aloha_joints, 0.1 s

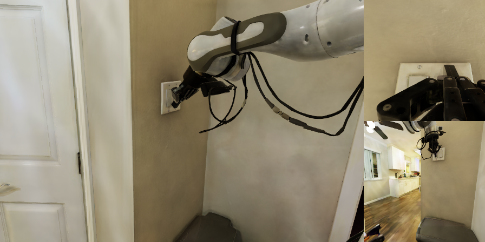R joints 5 -9 -6 -114 14 143 -23, 660 17 495, 61 16 -78, -26 97 -1, 0. Camera -43 476 663, 79 -55 -27, -57 -82 2
[0.091, -0.151, -0.102, -1.991, 0.247, 2.489, -0.410, 0.00]

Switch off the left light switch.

[0.093, -0.125, -0.093, -1.960, 0.240, 2.488, -0.379, 0.00]
